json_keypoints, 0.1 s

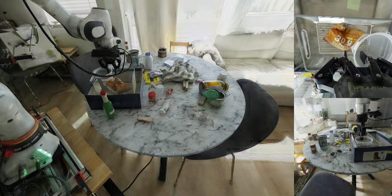R 502 112 132, -5 4 -100, -66 75 6, 40. Camera 125 -572 576, 52 52 -68, 67 -74 -6
{"arm": {"points": [508.0, 107.8, 251.8, 522.0, 89.7, 130.2, 482.3, 134.3, 133.7]}}

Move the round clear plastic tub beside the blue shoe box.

{"arm": {"points": [503.4, 103.1, 250.7, 517.2, 86.7, 128.9, 478.0, 132.0, 133.1]}}
